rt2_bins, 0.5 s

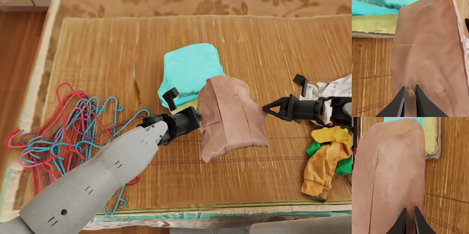R 470 -80 211, 41 66 -64, 3 -70 -71, 9. L 457 144 195, 43 -64 -64, 2 -70 72, 12. Base. Head 0 65. Camera 136 257 914, 41 -6 -91, -7 -100 3

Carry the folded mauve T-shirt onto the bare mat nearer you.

0 78 110 127 128 127 128 255 79 110 130 127 128 125 255 128 128 128 128 128
